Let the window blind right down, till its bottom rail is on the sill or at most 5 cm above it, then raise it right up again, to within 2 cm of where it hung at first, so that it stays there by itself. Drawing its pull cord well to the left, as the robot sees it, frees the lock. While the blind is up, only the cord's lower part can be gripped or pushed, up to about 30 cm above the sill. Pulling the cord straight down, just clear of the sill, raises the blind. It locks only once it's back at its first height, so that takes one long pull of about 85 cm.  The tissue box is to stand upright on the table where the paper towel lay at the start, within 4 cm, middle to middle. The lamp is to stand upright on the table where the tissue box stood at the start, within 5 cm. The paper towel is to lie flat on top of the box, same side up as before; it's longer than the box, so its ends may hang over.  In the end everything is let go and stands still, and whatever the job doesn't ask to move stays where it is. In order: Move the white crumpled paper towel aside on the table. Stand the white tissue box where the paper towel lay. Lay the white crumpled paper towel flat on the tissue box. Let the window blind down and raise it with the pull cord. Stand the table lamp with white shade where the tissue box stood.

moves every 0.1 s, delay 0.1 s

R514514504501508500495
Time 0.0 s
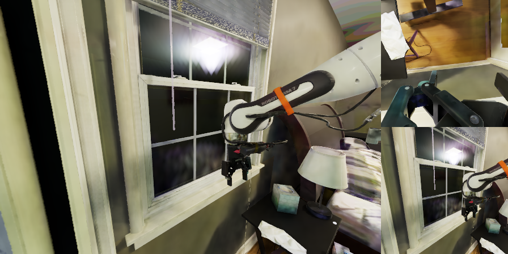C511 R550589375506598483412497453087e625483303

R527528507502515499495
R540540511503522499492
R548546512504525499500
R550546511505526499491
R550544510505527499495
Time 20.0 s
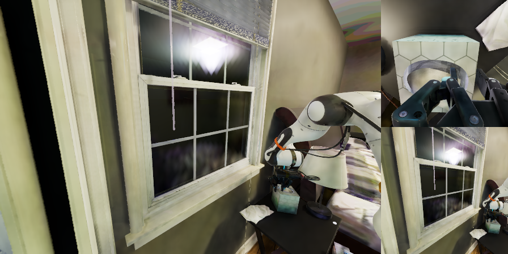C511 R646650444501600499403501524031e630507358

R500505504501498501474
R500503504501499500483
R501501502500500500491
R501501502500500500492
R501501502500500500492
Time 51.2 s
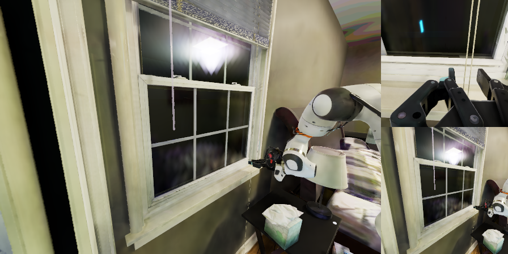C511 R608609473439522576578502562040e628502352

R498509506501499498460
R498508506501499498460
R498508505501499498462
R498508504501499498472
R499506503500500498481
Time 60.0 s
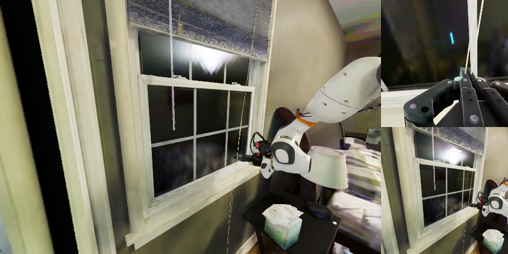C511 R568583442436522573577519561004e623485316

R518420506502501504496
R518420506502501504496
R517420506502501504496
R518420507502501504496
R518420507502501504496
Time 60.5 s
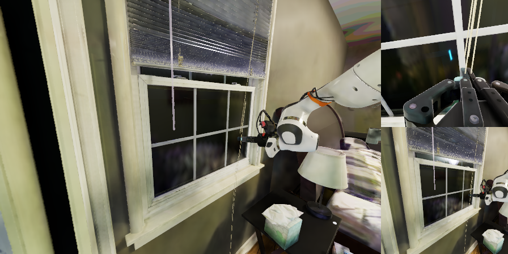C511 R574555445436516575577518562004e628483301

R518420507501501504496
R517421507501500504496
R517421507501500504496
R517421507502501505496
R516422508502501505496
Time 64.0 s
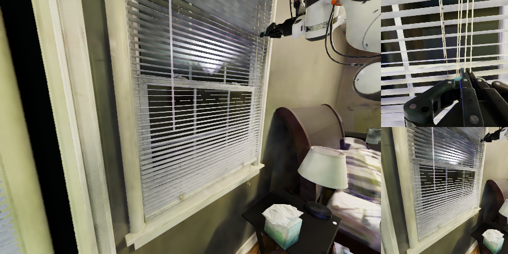C511 R603406466438492578577511563004e629487326

hold
hold
hold
hold
hold
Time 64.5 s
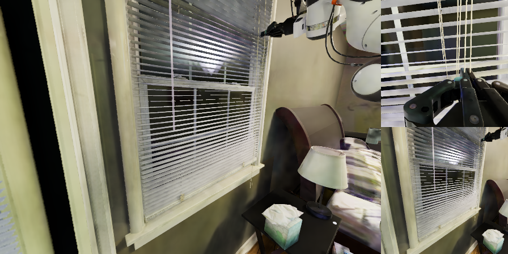C511 R604405466438493578577512562004e629488327

hold
hold
hold
hold
hold
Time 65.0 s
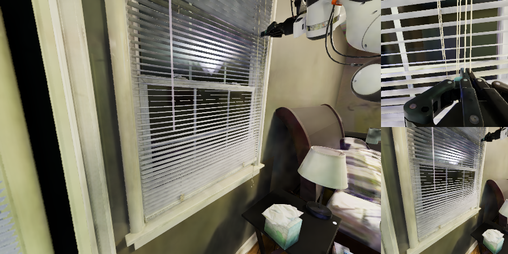C511 R604405466438493578577513562004e629488327

hold
hold
hold
hold
hold
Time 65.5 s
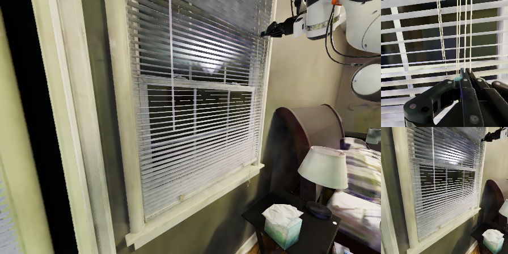C511 R604405466438493578577513562004e629488327

hold
hold
hold
hold
hold
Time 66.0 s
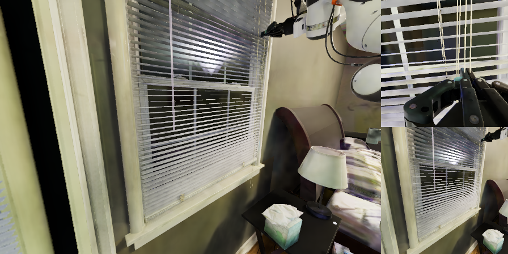C511 R604405466438493578577513562004e629488327

hold
hold
hold
hold
hold
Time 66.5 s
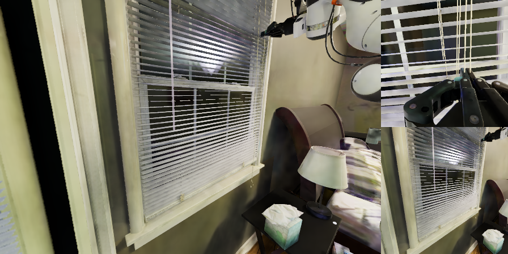C511 R604405466438493578577513562004e629488327

hold
hold
hold
hold
hold
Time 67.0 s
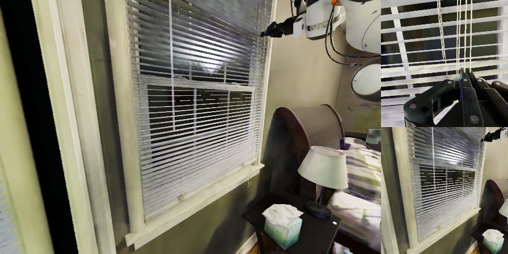C511 R604405467438493578577513562004e629488327

hold
hold
hold
hold
hold
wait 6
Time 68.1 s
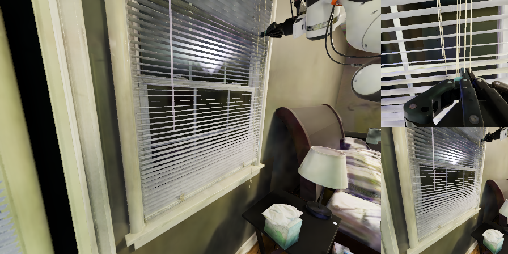C511 R604406466438493578577513562004e629487327

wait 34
R500512500
R500525500500500498496
R501545500
R502562499500500496496
R501578498499499495496
R500589496498499495496
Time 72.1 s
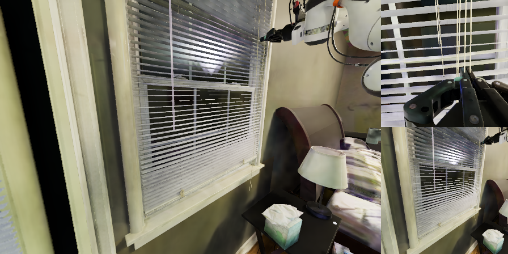C511 R605414468439491578578509562004e629486321

R499595494497499494496
R498597493496499494496
R497597491496499494496
R498596491496499494496
R498596492496499494496
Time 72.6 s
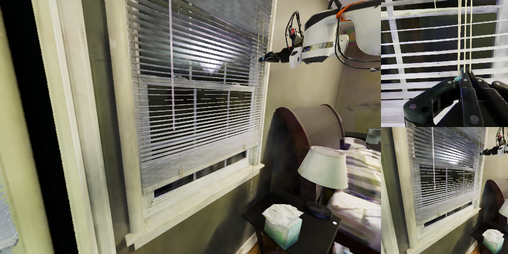C511 R606442469438496578578507562004e631483310

R499595492497500494496
R500594493497500495496
R501593494497500495496
R502592494496500495496
R502592495496500494496
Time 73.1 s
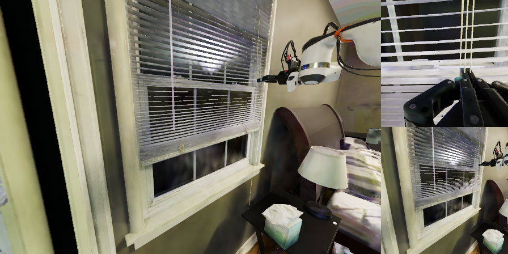C511 R606475469438501578578505562004e632483304

R502591495496499494496
R502590495497499495496
R502590496497499495496
R502590497497499495496
R501590499496499495496
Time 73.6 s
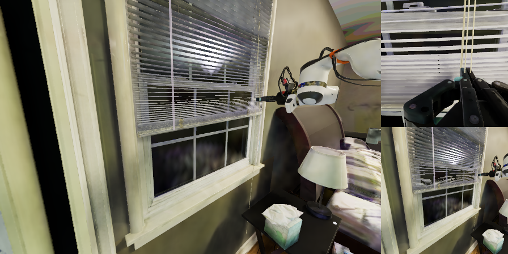C511 R607505468438507578579503562004e633483304

R501591501496499495496
R501592503496499495496
R502592504496499495496
R503593504496499494496
R503593504496499494496
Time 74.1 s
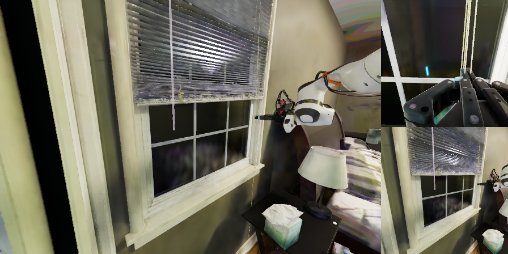C511 R607531468438511578578503562004e632483309

R503593505496499494496
R504593505496499495496
R504594505495500495496
R505595505495500495496
R505596505495500494496
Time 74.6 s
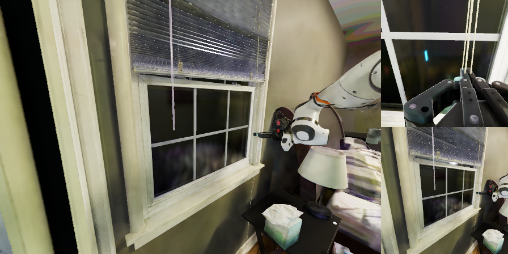C511 R608559468438516577578502562004e630486321

R506596506495499494496
R507596506495499494496
R507597506496500495496
R508597506497500496496
R507598507498500496496
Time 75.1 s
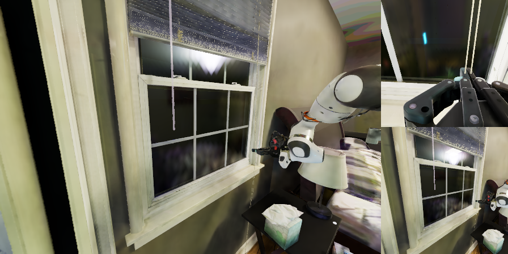C511 R608588468439521576578501562004e626492337

R507596508498500496496
R507593510498500497496
R505583510498499497496
R504574510498499498496
R503555509498499498496
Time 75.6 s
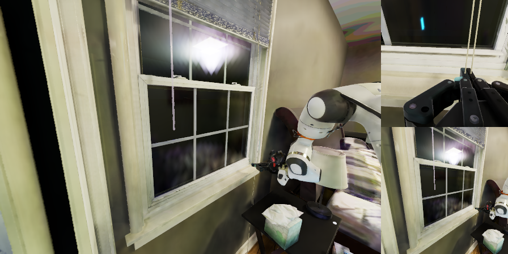C511 R610617468439523576578500562004e624503353

R502539508
R500513508
R499497507
R498486507
R497476507
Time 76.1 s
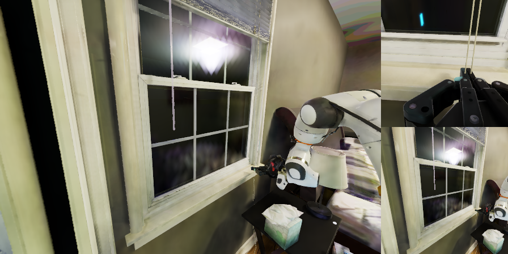C511 R610620470439522576578500562004e624507358

R495474507
R493476506497499499496
R494486503497499499496
R496497500497499499496
R496501499497498500496
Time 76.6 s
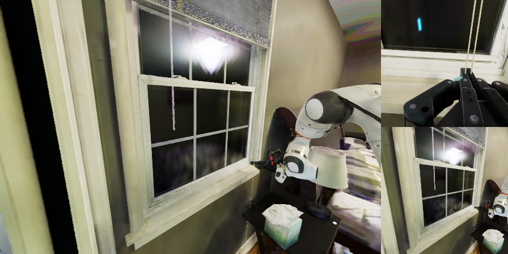C511 R610611473440522577579498561004e624503354

R497501499497498500496
R497501499497498500496
R497501499497498500496
R497501499497499500496
R499501500
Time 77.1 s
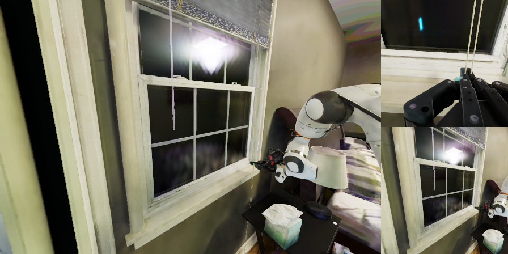C511 R609611472440523576578499562004e624503353

hold
R501500502
R502500502
R501500502
hold
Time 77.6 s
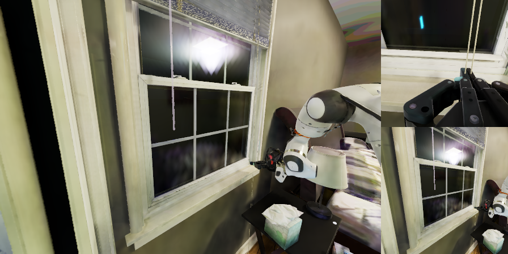C511 R609612472439524576578500563004e624503353

hold
hold
hold
hold
hold
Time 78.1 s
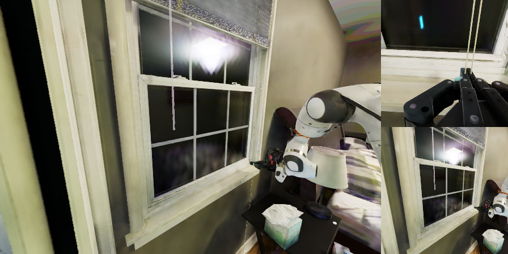C511 R609612472439525576578500562004e624503353

hold
hold
hold
hold
hold
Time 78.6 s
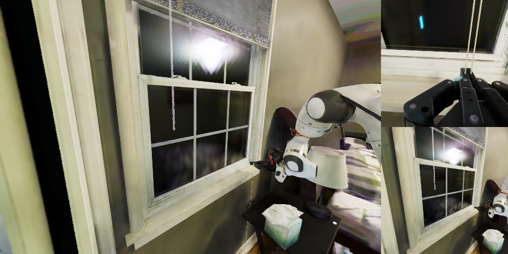C511 R609612472439525576578500562004e624503353

hold
hold
hold
hold
hold
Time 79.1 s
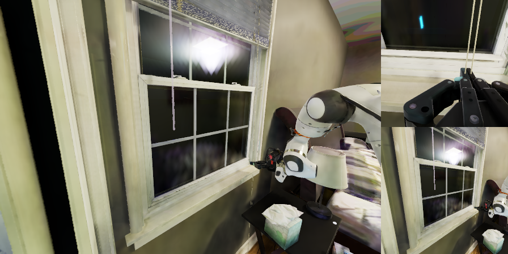C511 R609612472439525576578500562004e624503353

hold
hold
hold
hold
hold
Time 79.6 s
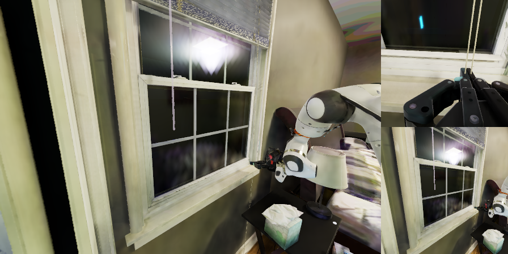C511 R609612473439524576578500562004e624503353

hold
hold
hold
hold
hold
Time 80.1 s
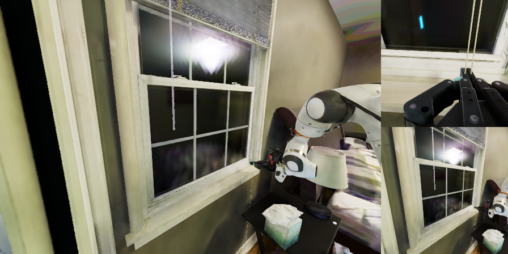C511 R609612473439524576578500562004e624503353

hold
hold
hold
hold
hold
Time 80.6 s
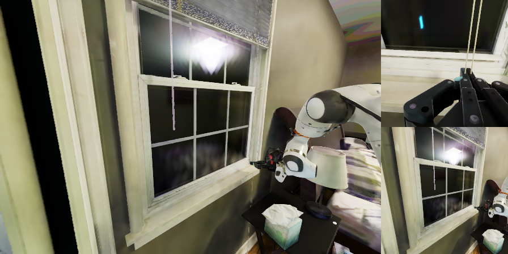C511 R609612473439524576578500562004e624503353

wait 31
R500500499500500500540
R500500499500500500540
R500500499500500500538
R500499500500500500529
R500498500501500500520
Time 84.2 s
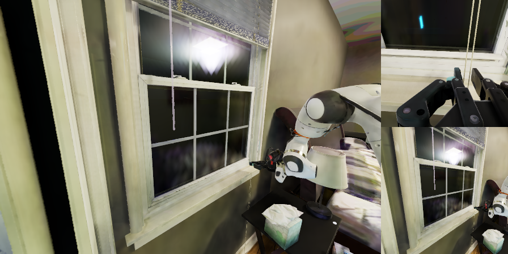C511 R609612472439524576578500562027e624503353

R500498500501500500511
R500498500
R500498500
R500498500
R500498500
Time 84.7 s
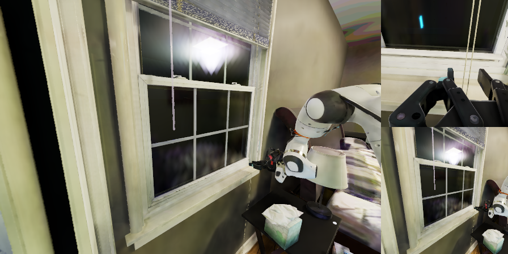C511 R609612472439524576578500562043e624503353

hold
hold
hold
hold
R506497492
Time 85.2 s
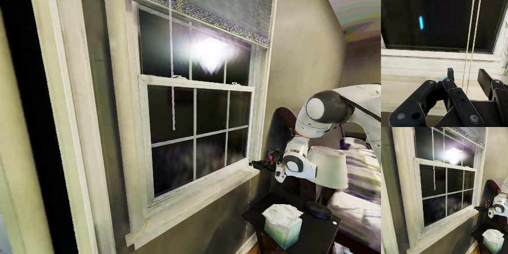C511 R609612473439524576578500562043e624503353

R512495485
R520491475500500500505
R524487467500499500505
R530482457499498500506
R534479450
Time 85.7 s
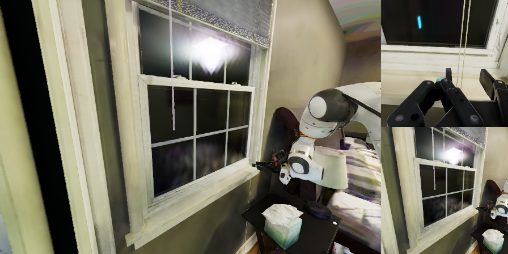C511 R616611466441524577579500561048e626500350

R536480444500500500500
R536482441500502500500
R533491439500505500500
R530498439500507501500
R528507439501510501500
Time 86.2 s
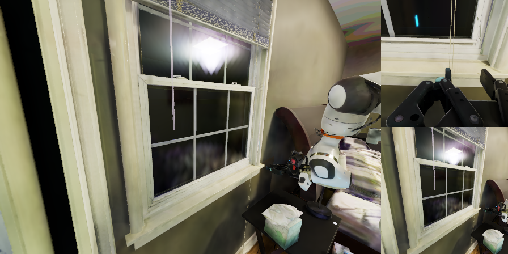C511 R630609450445524580582500557050e632494341

R527512441501513501500
R528517445502516501500
R528520449502518500500
R533522454502519500500
R538524459501519500500
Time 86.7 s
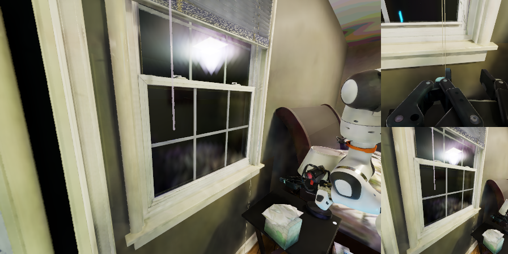C511 R641617429461523589591500540050e636492336

R544525467501518500500
R549528473501517500500
R551530481501515500505
R552532486500513500505
R553532491500512500505
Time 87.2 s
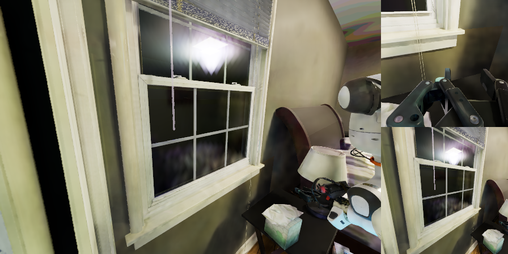C511 R659626416485521597599499516055e640496342

R554532496499510500500
R556531501499509500500
R557530505499508501500
R557530507500508502500
R557531507500508503500
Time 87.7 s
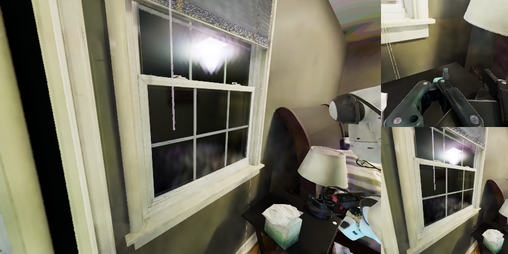C511 R677633414498521598600497502056e646503352

R553530507500507503500
R549530507499507504500
R541527508499505504505
R534524508500504505505
R527520508500503505500
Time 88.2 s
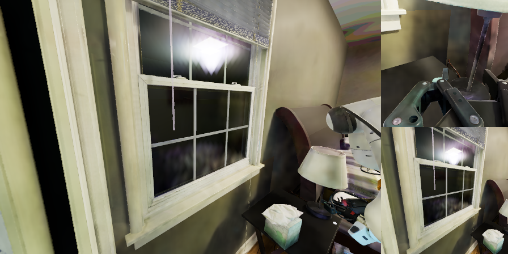C511 R697641414509521597600496492061e652513359

R522518507500503505500e520517505
R514514507500502505500e517512503
R508511507500501505500
R504510506500501504500
R501509507500500504500
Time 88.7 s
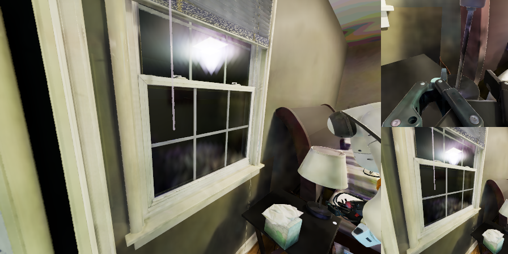C511 R702643414511521597599496489061e656516360

R500509506500500504500
R500508506500500504500
R501508505500500504500
R502506503
R501504501
